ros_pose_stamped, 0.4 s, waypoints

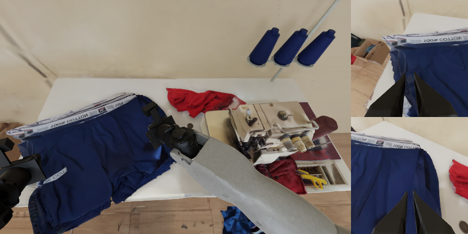R 728 -191 58, 69 32 -65, 44 -90 2, 13. L 697 182 65, 76 10 -64, 11 -99 -3, 19. Base. Camera 453 -170 573, 49 -19 -85, -27 -96 6
right_pose: {position: {x: 0.7278, y: -0.1914, z: 0.0575}, orientation: {x: -0.885, y: -0.207, z: -0.408, w: 0.085}}
right_gripper: {position: 0.0125}
left_pose: {position: {x: 0.6973, y: 0.1817, z: 0.0650}, orientation: {x: -0.905, y: -0.044, z: -0.421, w: 0.035}}
left_gripper: {position: 0.0193}
base: {forward: 0.0000, left: 0.0000, turn_left: 0.000}

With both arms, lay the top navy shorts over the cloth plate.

right_pose: {position: {x: 0.6910, y: -0.2192, z: 0.1223}, orientation: {x: -0.894, y: -0.131, z: -0.425, w: 0.055}}
right_gripper: {position: 0.0000}
left_pose: {position: {x: 0.7188, y: 0.1201, z: 0.1295}, orientation: {x: -0.903, y: 0.027, z: -0.428, w: -0.021}}
left_gripper: {position: 0.0000}
base: {forward: -0.0002, left: 0.0001, turn_left: -0.001}
